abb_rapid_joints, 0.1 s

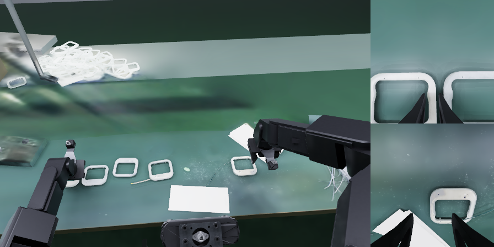R joints -82 35 112 -66 70 28 -59, 542 -285 82, 0 0 -100, 0 100 0, 49. L joints 37 -32 -25 55 40 -1 -55, 586 398 22, 49 0 -87, 0 -100 0, 17. Camera -46 25 858, 72 -5 -69, -7 -100 -1
T_ROB_R: MoveAbsJ [-81.8,34.9,112.0,-66.1,69.9,27.8,-59.3], vmax, fine, tool0;
T_ROB_R: g_MoveTo 48.8;
T_ROB_L: MoveAbsJ [37.2,-32.1,-25.0,54.5,40.0,-1.2,-55.4], vmax, fine, tool0;
T_ROB_L: g_MoveTo 17.0;

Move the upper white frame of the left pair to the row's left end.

T_ROB_R: g_MoveTo 49.6;
T_ROB_L: MoveAbsJ [37.4,-32.7,-24.4,57.0,40.1,-0.4,-58.0], vmax, fine, tool0;
T_ROB_L: g_MoveTo 19.2;
